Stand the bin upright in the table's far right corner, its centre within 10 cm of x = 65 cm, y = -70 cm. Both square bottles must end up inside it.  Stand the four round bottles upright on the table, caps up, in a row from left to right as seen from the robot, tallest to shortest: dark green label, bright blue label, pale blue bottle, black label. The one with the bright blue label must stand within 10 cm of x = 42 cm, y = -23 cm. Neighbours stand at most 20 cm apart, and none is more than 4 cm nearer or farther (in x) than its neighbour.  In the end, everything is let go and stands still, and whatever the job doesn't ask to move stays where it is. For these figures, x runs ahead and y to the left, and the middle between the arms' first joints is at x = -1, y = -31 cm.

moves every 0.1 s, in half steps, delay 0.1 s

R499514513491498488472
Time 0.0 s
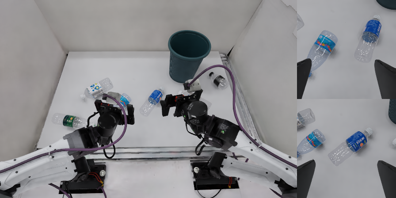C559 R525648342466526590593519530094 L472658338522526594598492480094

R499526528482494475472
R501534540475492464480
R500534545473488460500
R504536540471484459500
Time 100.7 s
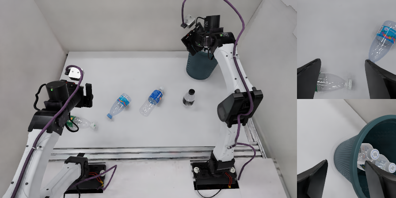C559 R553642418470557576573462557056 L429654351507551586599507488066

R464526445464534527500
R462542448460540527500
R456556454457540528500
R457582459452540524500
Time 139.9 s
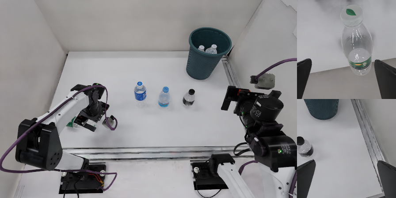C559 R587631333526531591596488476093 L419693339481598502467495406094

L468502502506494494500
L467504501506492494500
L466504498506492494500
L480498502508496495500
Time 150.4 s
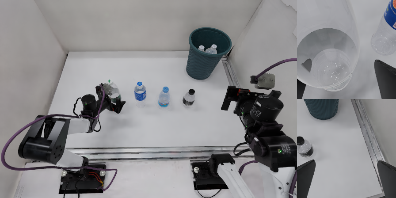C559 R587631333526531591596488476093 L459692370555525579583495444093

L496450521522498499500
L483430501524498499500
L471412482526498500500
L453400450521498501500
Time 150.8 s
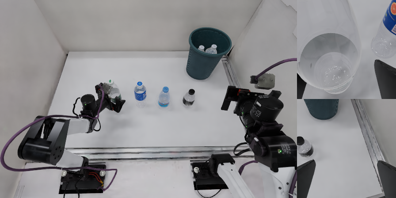C559 R587631333526531591596488476093 L458684371555517582583499444093

L442420419508500502500
L452452421487500506500
L467480432472498507500
L492510455453494511500
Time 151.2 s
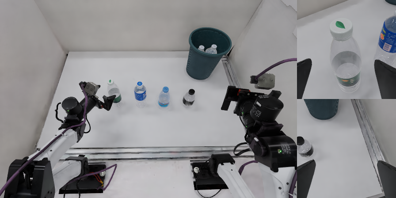C559 R587631333526531591596488476093 L449664361553505585585506447093

L501514472443488512500
L503504469441484515500
L500500458440480517500
L491498443444478519500
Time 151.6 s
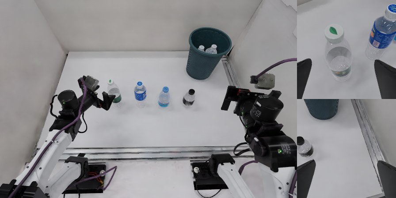C559 R587631333526531591596488476093 L452657358551523583585500448093

L484498434445476520500
L480506434451478519500
L477512439455478517500
L476524455464482513500
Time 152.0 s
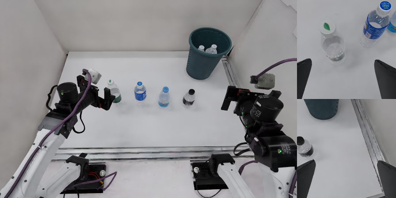C559 R587631333526531591596488476093 L453651351544538581588499453093

L478528470473486509500
L483526482481490507500
L487518490488492504500
L491510495492494502500
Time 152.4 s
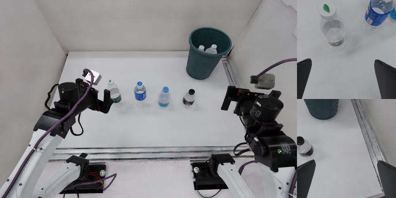C559 R587631333526531591596488476093 L451653347539548579590497457093

L493504496494496501500
L495502497
hold
hold
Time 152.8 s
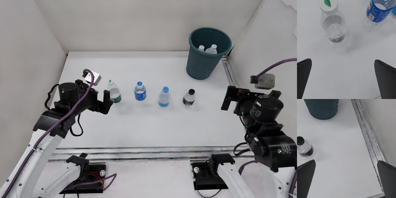C559 R587631333526531591596488476093 L450654346537550578591497459093

hold
hold
hold
hold
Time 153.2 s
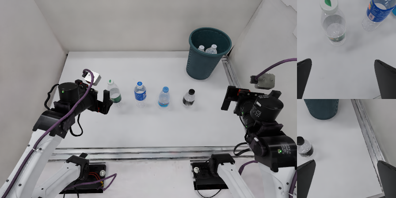C559 R587631333526531591596488476093 L450654346537550578591497459093

hold
hold
hold
hold
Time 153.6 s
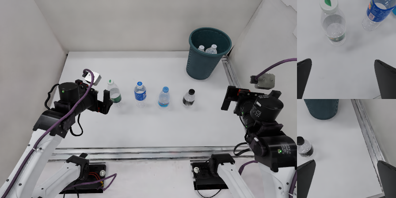C559 R587631333526531591596488476093 L450654346537551578591497459093

hold
hold
hold
hold
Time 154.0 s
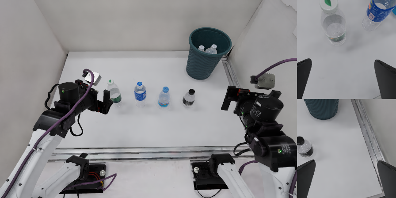C559 R587631333526531591596488476093 L450654346537551578591497459093

hold
hold
hold
hold
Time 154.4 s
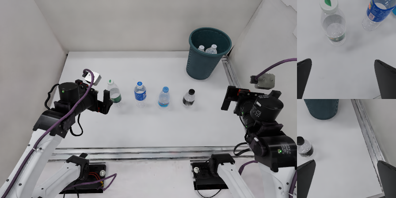C559 R587631333526531591596488476093 L450654346537551578591497459093

done
